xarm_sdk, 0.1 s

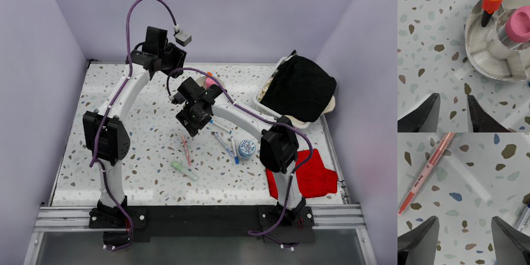R 313 27 103, 18 28 -94, 76 -65 -5, 47. L 507 90 231, 61 -50 -61, -64 -77 0, 22. Camera -149 42 945, 47 -3 -88, -1 -100 3
right.set_servo_cartesian([312.6, 26.6, 103.0, -177.0, -19.1, 48.6])
right.set_gripper_position(459)
left.set_servo_cartesian([506.7, 89.6, 230.6, -179.5, -52.2, -40.1])
left.set_gripper_position(217)

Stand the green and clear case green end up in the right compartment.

right.set_servo_cartesian([246.6, 62.6, 87.7, -179.3, -7.1, 50.9])
right.set_gripper_position(475)
left.set_servo_cartesian([506.7, 89.4, 228.6, -179.4, -52.0, -40.4])
left.set_gripper_position(213)
